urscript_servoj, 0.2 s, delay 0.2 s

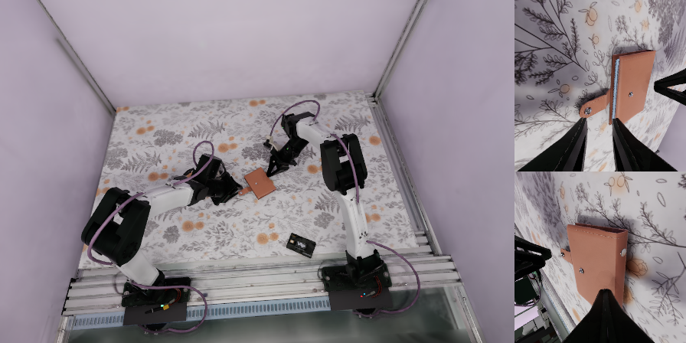R joints 17 138 108 -72 -44 -15, 368 -72 35, -33 62 -71, 31 -64 -71, 0. L joints -32 99 50 -6 19 -64, 309 48 42, 28 -57 -77, 36 -69 63, 25. Camera -119 -12 912, 50 -1 -87, -7 -100 -2
servoj([0.3009, 2.4024, 1.8837, -1.2489, -0.7687, -0.2602]) # right
rq_move(255) # right
servoj([-0.5543, 1.7265, 0.8667, -0.1094, 0.3397, -1.1245]) # left
rq_move(186) # left

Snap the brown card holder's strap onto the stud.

servoj([0.3151, 2.4057, 1.8348, -1.1864, -0.7598, -0.2488]) # right
servoj([-0.5520, 1.7725, 0.8182, -0.0176, 0.3423, -1.1204]) # left
rq_move(190) # left
